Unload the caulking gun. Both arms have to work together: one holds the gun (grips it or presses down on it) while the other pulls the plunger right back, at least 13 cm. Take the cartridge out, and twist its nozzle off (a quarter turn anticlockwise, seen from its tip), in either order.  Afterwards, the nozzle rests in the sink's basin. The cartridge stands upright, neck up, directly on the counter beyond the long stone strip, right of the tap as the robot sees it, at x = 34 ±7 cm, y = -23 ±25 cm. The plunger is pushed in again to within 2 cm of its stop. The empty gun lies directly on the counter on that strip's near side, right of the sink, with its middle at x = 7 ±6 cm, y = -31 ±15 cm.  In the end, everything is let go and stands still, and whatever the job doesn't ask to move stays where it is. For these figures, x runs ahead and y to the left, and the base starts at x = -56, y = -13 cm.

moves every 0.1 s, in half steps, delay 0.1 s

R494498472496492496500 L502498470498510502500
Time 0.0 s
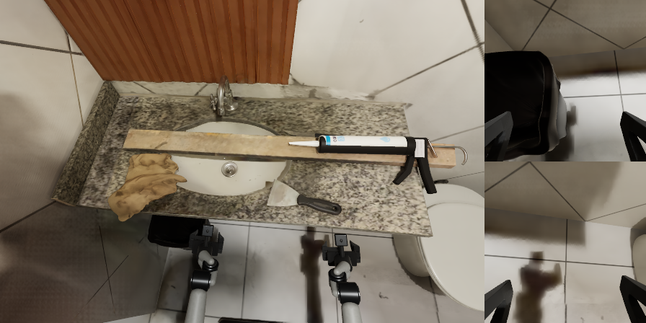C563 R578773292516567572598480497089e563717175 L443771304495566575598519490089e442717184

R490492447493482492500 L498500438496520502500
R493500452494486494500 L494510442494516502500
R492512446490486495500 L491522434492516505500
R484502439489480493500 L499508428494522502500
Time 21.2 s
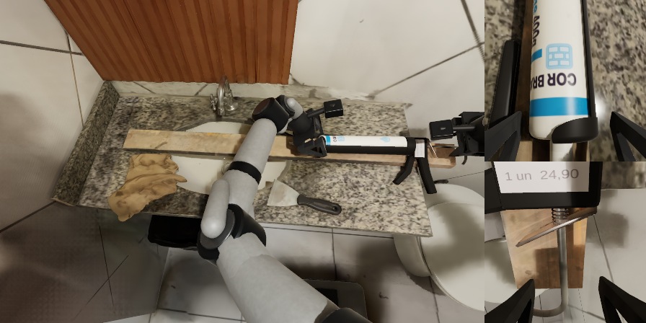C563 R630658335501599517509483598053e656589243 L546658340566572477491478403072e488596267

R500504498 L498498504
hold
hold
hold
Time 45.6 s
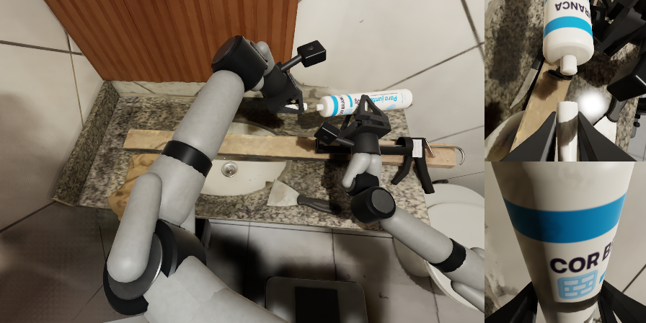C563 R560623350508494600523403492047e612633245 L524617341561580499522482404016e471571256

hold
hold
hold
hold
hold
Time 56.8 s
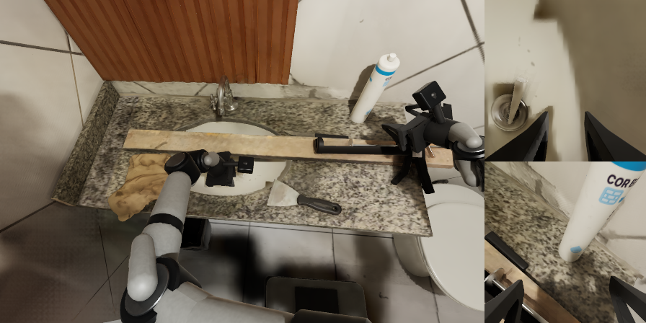C563 R584634344464558574580478556071e622637236 L479681325535594497490500400029e465592247

R512496475484480469500 L498454498
R510496475484480469500 L498456496
R512498477482480471500 L498456496
R515502481482482471500 L498456494
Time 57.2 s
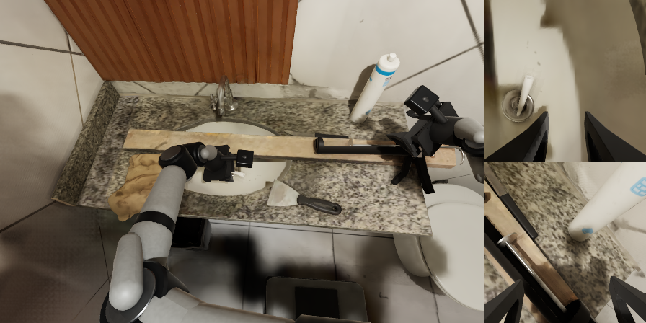C563 R585633338468574559563470572071e637623242 L479672325535594497490500400029e463585245

R515506483482482469500 L498456494
R511506483482480471500e540404531 L498456494
R513502489482482471500 L500456494
R516500495484482469500 L500456494
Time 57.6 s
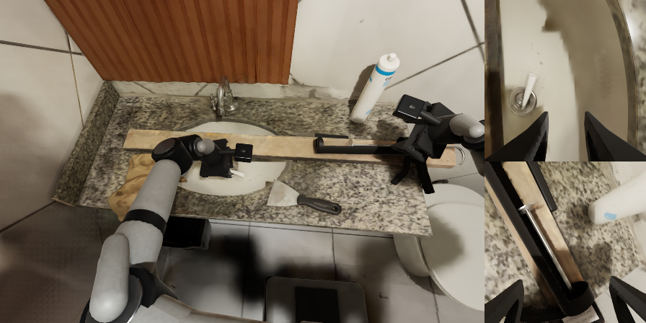C563 R586637334477587544546470583071e644607249 L479663325535594497490500400029e461579243

R510500495484480471500 L499456492
R508500497486480471500 L497458490
R510500499486484473500 L497462488
R506498502489486479500 L497466490
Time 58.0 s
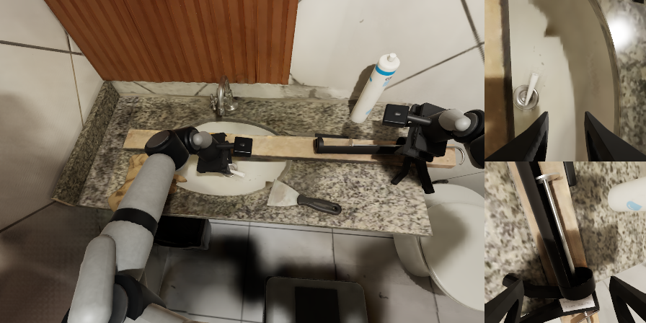C563 R588640331490595530529474592071e645592254 L479655324535594497490501400029e460574241

R502494506493488482500 L499474490
R502494504495492490500 L502486494
R502496502495494492500 L502488494
R504498502495494490500 L501488492
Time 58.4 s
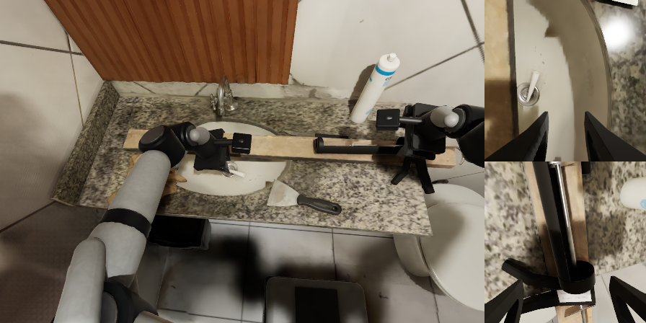C563 R588639331496597525521477595071e643585257 L478651323534594497490501400029e460571240

R502500500493492488500 L501484492
R500498502493492490500 L499484492
R500496504495492490500 L499484492
R502498502495494492500 L500488494
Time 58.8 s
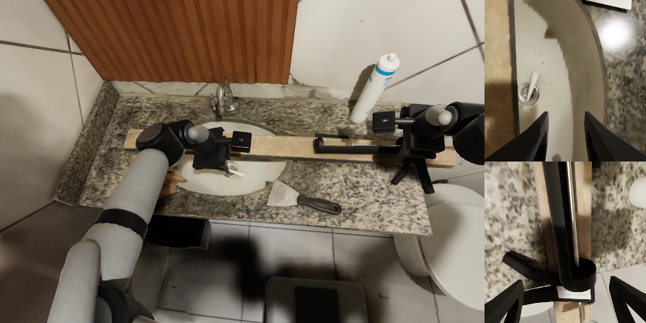C563 R588640331501598520514480597071e641582258 L478648323534594497490501400029e459570239

R502498500498498494500 L500494494
R502496504 L504498496
R502496502 L504500496
R504496502 L504500496
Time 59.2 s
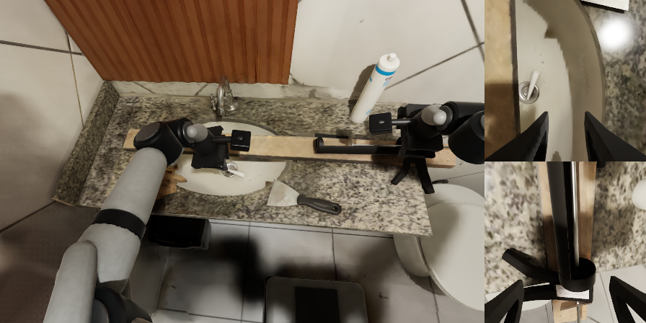C563 R587641331503598519512480597071e640581259 L478647323534594497490501400029e459569238

R504496502 L504500494
R502496502 L504500494
R504498502
hold
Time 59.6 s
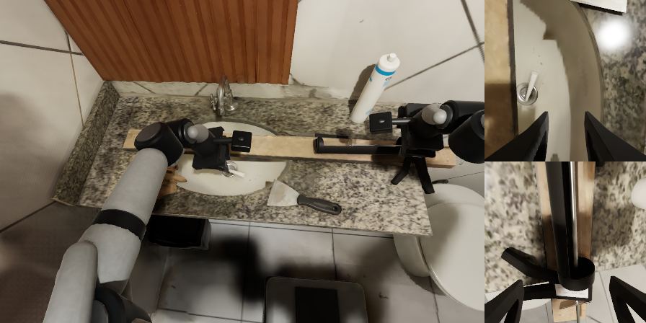C563 R588640331503598519512480597071e640581259 L478647322534594497490500400029e459569238

hold
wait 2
R504520506500496502485
R507542510500492502484
R511562511500494502491
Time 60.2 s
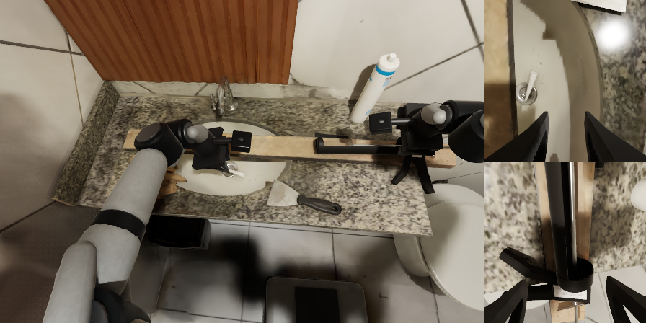C563 R588643333502598520509480597055e640582259 L478647322534594497490500400029e459569238

R511564507
R504540506
R496528506
R493524511502496502500
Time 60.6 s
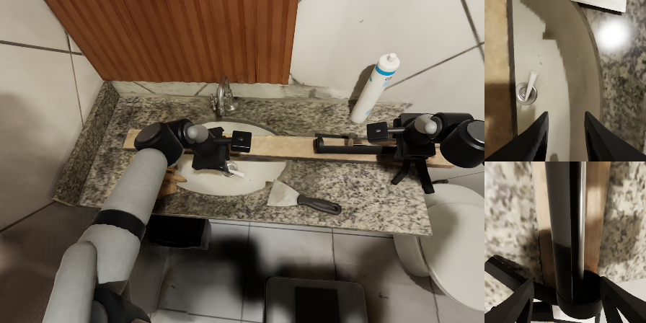C563 R590652334503598519509480598054e641588258 L478647322534594497490500400029e459569238

R494530506
R496528502
R496516502
R494514502
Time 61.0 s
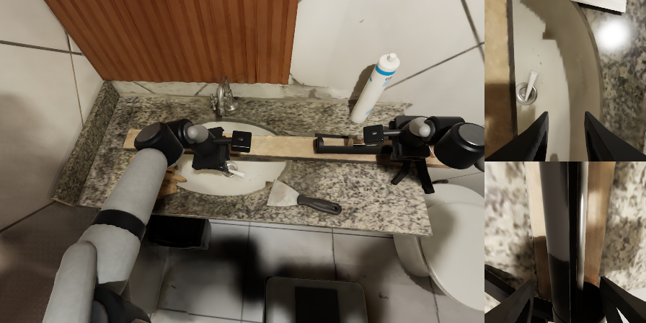C563 R590656334503598519508481598054e640590258 L478647322534594497490500400029e459569238

R494514504
R494518502
R496518502
R496516502
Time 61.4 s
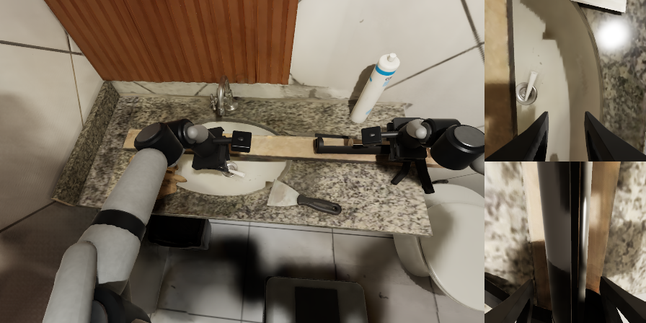C563 R590659335503598519507481598054e639592258 L478647322534594497490500400029e459569238

R496510502
R494504500
R496502502
R496502502
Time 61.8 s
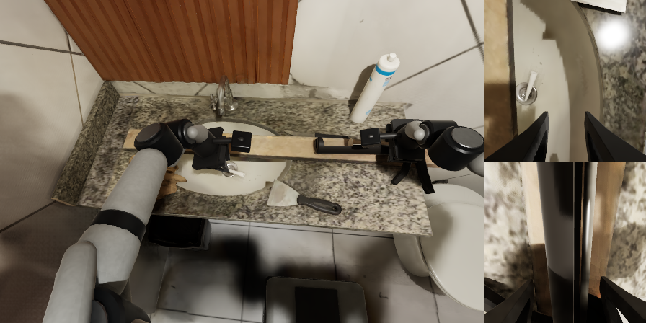C563 R590660335503598519508481598054e639592258 L478647322534594496490500400029e459569238

R496502502
R496502500
hold
hold
hold
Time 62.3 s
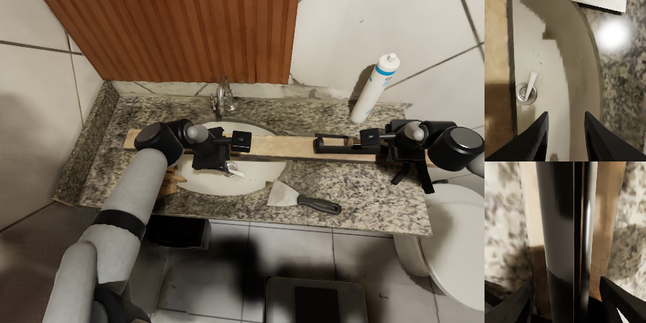C563 R590660335502598519508480598054e639593258 L478647322534594496490500400029e459569238

hold
hold
R500498500500500502460
R500498500500500502460
R498498498500500500460
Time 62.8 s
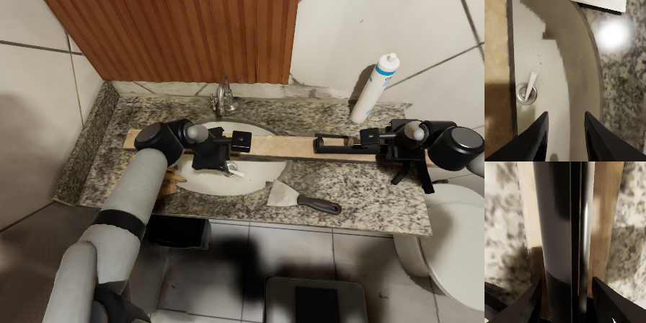C563 R590660336502598520508480598035e639593258 L478647322534594496490500400029e459569238

R498498498500500500471
R498498498500500500471
R500498498500500500471
hold
hold
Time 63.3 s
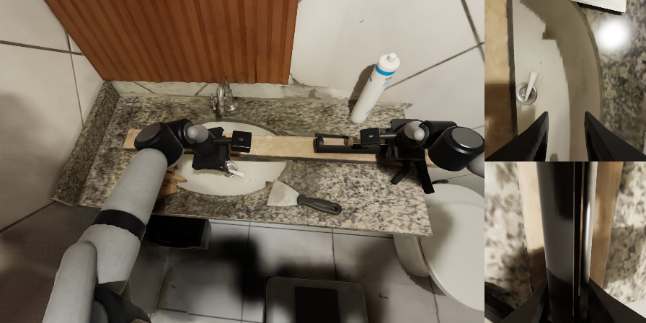C563 R590660336502598520508480598030e639593258 L478647322534594496490500400029e459569238

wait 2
R493472488498500500490
R488448475494502500490
R479454457490504501490
R479466457492504501490
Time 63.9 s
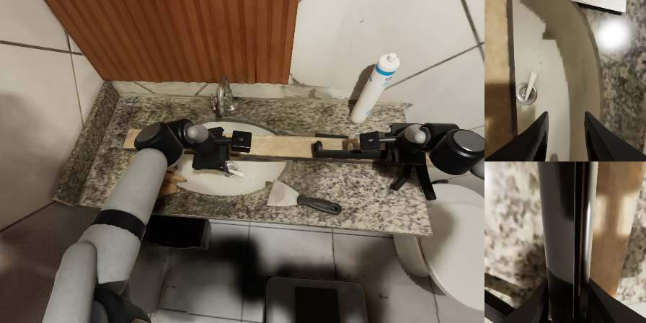C563 R587656329501599515508485598030e640591258 L478647322534594496490500400029e459569238

R485486463492502501490
R485496457490504501490
R483492453492506501490
R481492461492502501490
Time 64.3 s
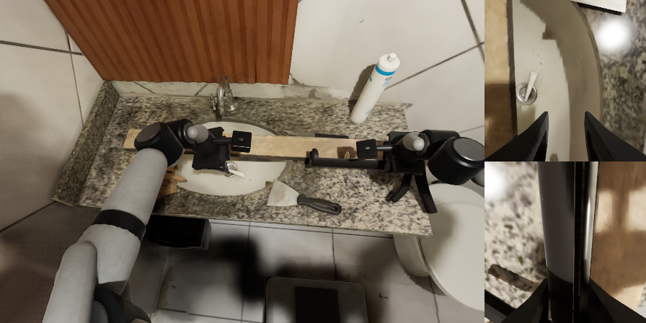C563 R583657319500600508511492599030e640590258 L478647322534594496490500400029e459569238

R484500469492502501490
R489502479496504498490
R484506475496502500490
R487502483
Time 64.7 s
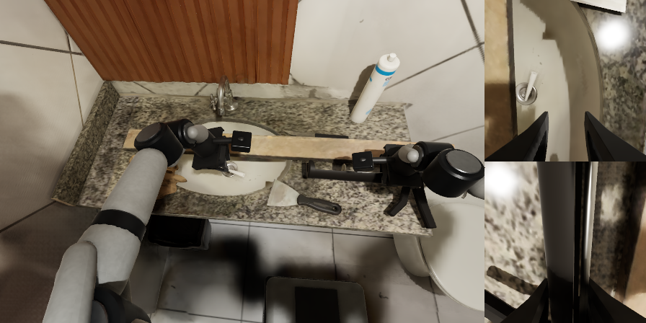C563 R580660312501600502511498599030e639591258 L478647322534594496490500400029e459569238

R494506496
R498512500
R500516502
R502512504
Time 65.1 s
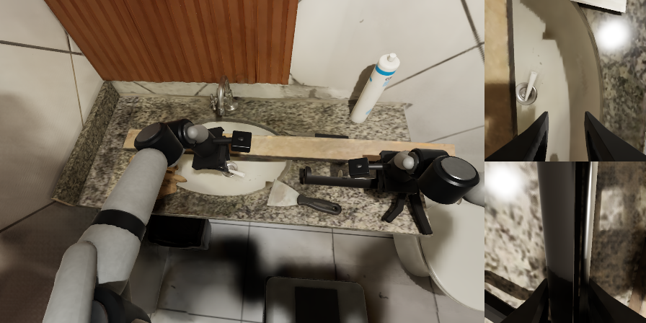C563 R579662310500600502511498599030e639592258 L478647322534594496490500400029e459569238

R503504508
R501504508
R501510508
R502516506
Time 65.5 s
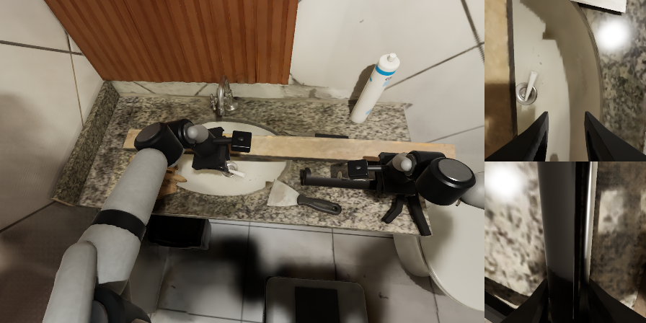C563 R579664310500600502512498599030e639593257 L478647322534594496490500400029e459569238

R502512506
R504508506e496494504
R504506504e496494504
R508504501
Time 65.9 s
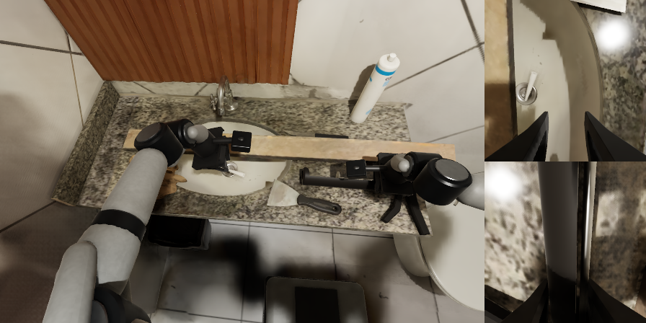C563 R578665311499600503512497599030e638594258 L478647322534594496490500400029e459569238

R508502499
R506502500
R506502500
R504502500
R504502500
hold
R504500500498502498525
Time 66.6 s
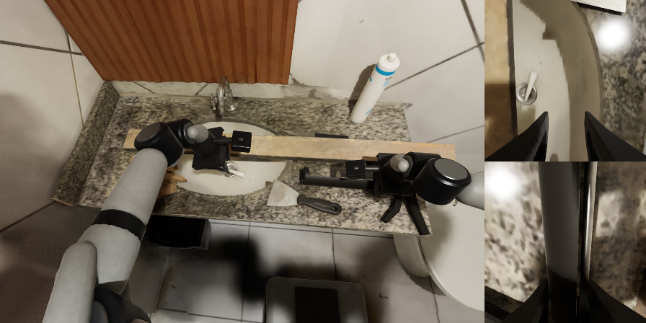C563 R578665311500600503512497599030e638594258 L478647322534594496490500400029e459569238

R504500500498502498525
R504500500498500500522
R498490504500500502505
R498492504
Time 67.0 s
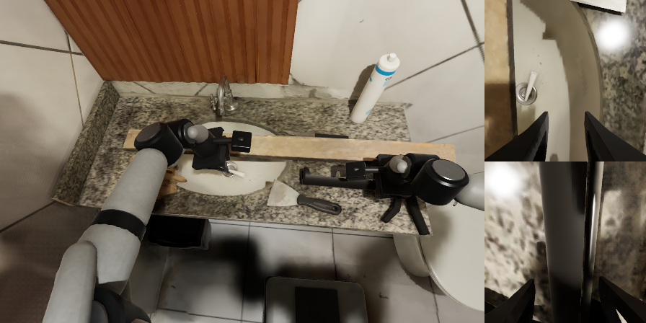C563 R579666311501600502513498599053e638594258 L478647322534594496490500400029e459569238

R498494502
R498494502
R498462502
R498428502
R504408500
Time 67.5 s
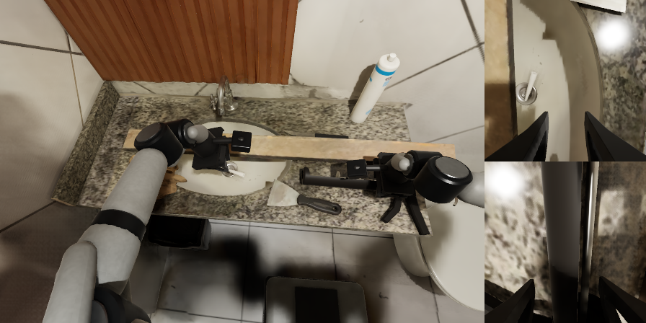C563 R578660310500600501512499599053e639590258 L478647322534594496490500400029e459569238

R514412497
R525420484
R529422480
R532422476
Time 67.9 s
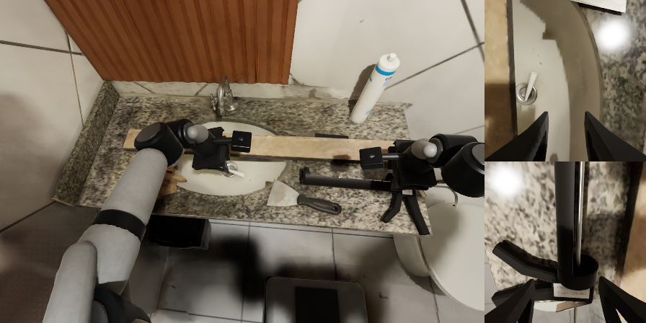C563 R581643308500600502512498599053e643579256 L478647322534594496490500400029e459569238

R534424476
R523454486e517450481
R510482495e504472494
R502498502
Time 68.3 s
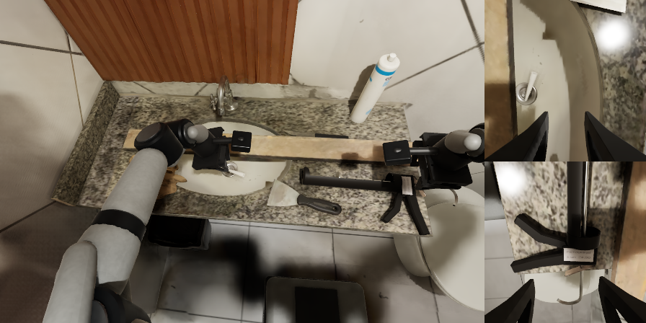C563 R585633304499600502513498599053e647570253 L479647322534594496490500400029e459569238

hold
hold
hold
hold
hold
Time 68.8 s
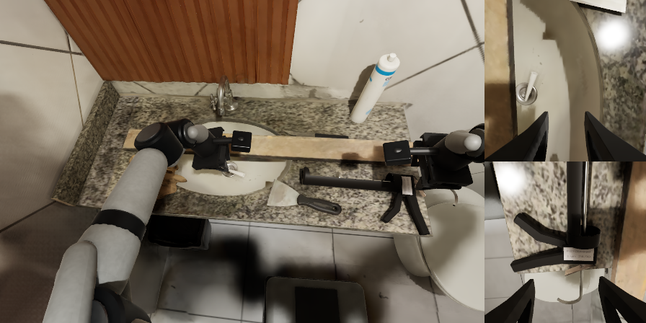C563 R586634304500600502513498599053e647570253 L479647322534594496490500400029e459569238

hold
hold
hold
hold
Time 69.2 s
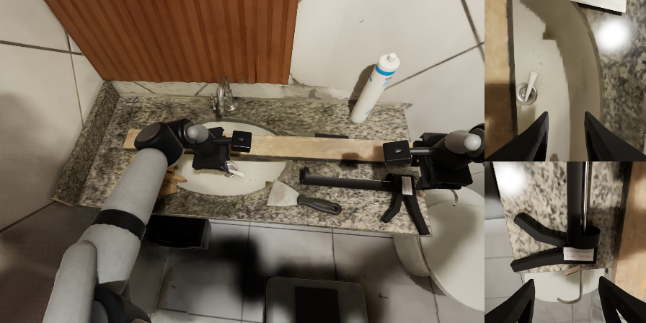C563 R586634304500600502513498599053e647570253 L479647322534594496490500400029e459569238

hold
hold
hold
hold
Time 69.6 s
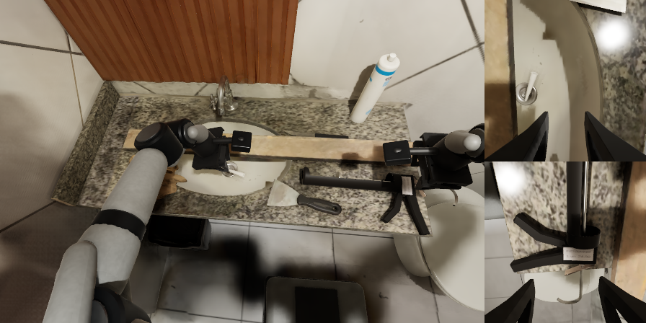C563 R586634304500600502513498599053e647570253 L479647322534594496490500400029e459569238

done
